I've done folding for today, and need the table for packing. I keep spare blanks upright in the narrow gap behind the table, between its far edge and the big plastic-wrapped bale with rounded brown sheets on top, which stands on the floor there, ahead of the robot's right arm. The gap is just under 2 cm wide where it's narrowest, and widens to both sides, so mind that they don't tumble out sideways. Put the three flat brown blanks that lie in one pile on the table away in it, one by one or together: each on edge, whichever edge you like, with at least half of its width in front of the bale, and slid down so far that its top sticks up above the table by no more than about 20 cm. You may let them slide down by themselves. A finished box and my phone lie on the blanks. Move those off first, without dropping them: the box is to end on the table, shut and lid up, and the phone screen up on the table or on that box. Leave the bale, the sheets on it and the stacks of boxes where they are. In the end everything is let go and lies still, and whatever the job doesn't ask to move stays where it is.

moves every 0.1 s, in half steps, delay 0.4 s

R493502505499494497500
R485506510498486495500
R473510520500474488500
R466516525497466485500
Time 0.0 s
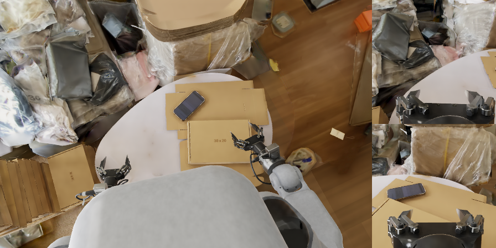C575 R558753313464557574590499544088e605667181 L428760283495560580600497508089e431681138

R461516529497464485500
R461514529498464483500
R462518527498462483500
R461516529498462483500
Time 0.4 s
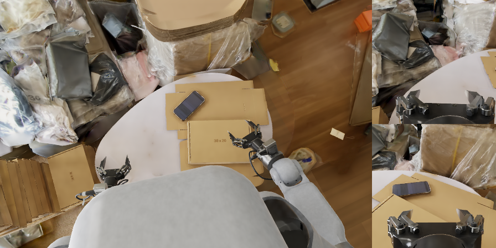C575 R553756316457561567581494558088e611667190 L428760283495560580600497508089e431681138

R466518529498464483500
R461516529497464485500
R465516531497464485500
R465514531498464483500
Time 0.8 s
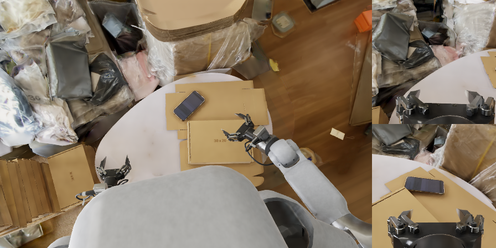C575 R545759321448568552561486578088e618668208 L428760283495560580600497508089e431681138

R465516531498464483500
R464514533498464483500
R466514534498464483500
R463514535497464485500
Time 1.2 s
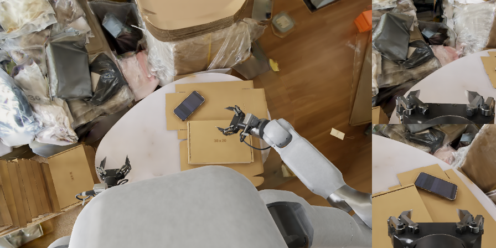C575 R537762326445575536536482592088e620671227 L428760283495560580600497508089e431681138

R461514534497464485500
R463514535500464484500
R463514535500464484500
R464516533497464485500
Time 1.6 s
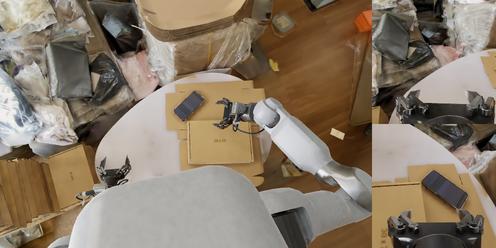C575 R529766331447582519508482598088e615676244 L428760283495560580600497508089e431681138

R464514533497464485500
R466516534498464483500
R463520535498466483500
R461526534497466485500
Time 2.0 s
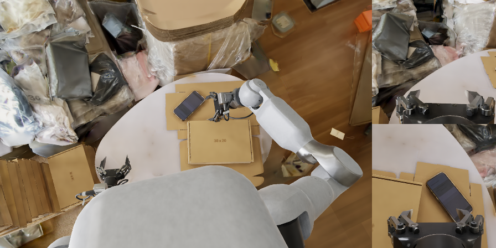C575 R521769337454588504479484596088e605683260 L428760283495560580600497508089e431681138

R465530531497468485500
R473528529497472485500e435486569
R479524523497478489500e447480560
R494514515499490493500
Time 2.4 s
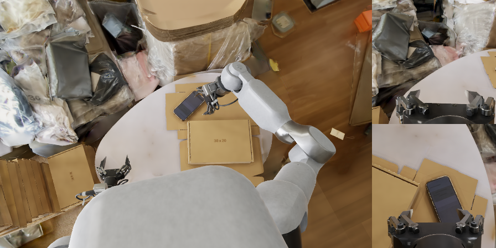C575 R513773343465593492453490587088e591685276 L428760283495560580600497508089e431681138

R497514510498492495500
R493514510498488495500
R485512510498488495500e469484531
R493510510498492495500e480480528
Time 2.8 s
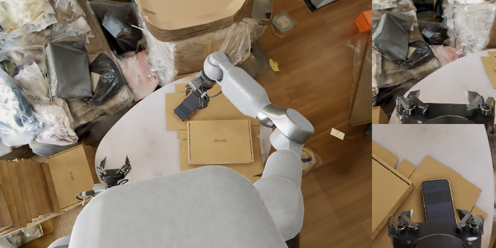C575 R508777347473595486439495579088e579684288 L428760283495560580600497508089e431681138

R496510511500492496500
R493510510500492496500
R492510507500492496500
R494506506500494496500
